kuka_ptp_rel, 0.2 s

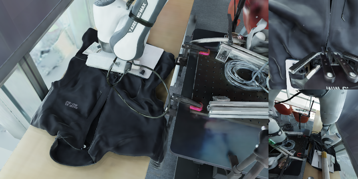R joints 8 48 -3 -109 3 155 91, 593 48 40, -2 -1 -100, 100 4 -2, 13. Camera 336 586 749, 19 -56 -81, -95 -32 0

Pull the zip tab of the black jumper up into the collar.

PTP_REL {A1 -0.08, A2 0.06, A3 0.14, A4 -0.03, A5 -0.17, A6 0.15, A7 0.16}
GRIP(0.4)
